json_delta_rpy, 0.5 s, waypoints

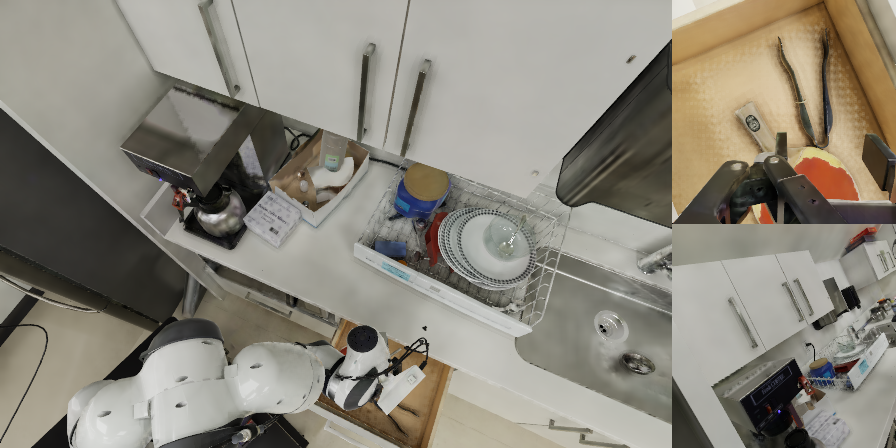R 458 -369 25, -5 -36 -93, -99 17 -1, 58. Camera 338 -293 1185, 34 29 -89, 64 -77 -1

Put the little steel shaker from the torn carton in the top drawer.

{"arm": {"position": {"x": 40.1, "y": 107.7, "z": 80.8}, "rotation": {"roll": 7.5, "pitch": -4.5, "yaw": -18.9}, "grip": 0.65}}
